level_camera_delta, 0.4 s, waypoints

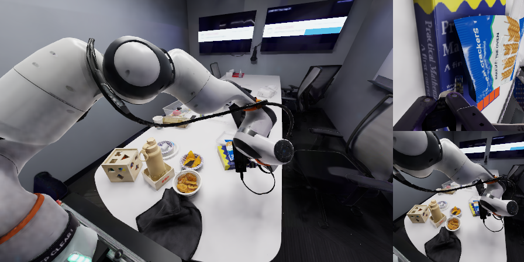R 235 504 563, -4 67 74, -3 -74 67, 54. Camera 641, -3 52 85, 100 5 0

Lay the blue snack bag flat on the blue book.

R501502501500500500499
